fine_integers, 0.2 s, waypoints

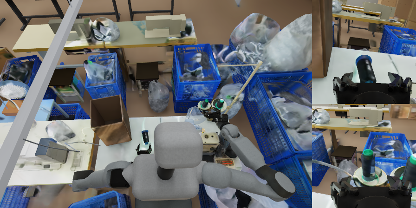R 509 -373 293, 85 18 -50, 21 -98 1, 89. L 315 139 85, 92 -11 -37, -5 -98 17, 86. Camera -141 22 1421, 53 1 -85, -2 -100 -3
50939,-37317,29289,-26176,-2794,-15222,8940,31542,13924,8472,24674,746,16563,8637

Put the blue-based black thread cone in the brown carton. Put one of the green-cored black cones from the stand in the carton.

50973,-37246,29133,-26204,-2812,-15163,8940,31515,13892,8449,24672,785,16534,8732
